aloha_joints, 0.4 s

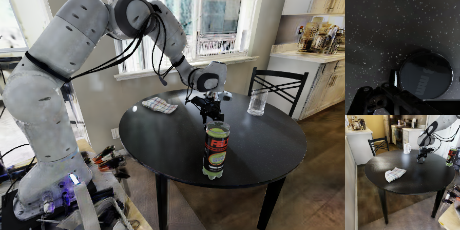R joints -4 44 -6 -95 7 138 -3, 665 -108 16, -2 0 -100, 17 99 0, 87. Camera -7 -556 503, 59 66 -47, 74 -67 -1
[-0.062, 0.770, -0.111, -1.660, 0.128, 2.404, -0.054, 1.00]

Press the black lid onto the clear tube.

[-0.066, 0.806, -0.107, -1.631, 0.130, 2.424, -0.057, 1.00]
